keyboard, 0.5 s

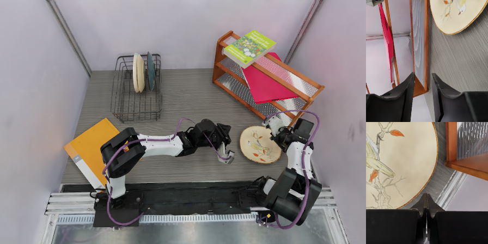R 435 898 433, 2 80 60, 74 -41 53, 0. L 178 823 452, 87 41 29, -32 90 -31, 23. Camera 980, -2 85 52, 100 2 0

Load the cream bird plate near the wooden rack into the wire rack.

L> d21 f4 s15 i4 e5 j1
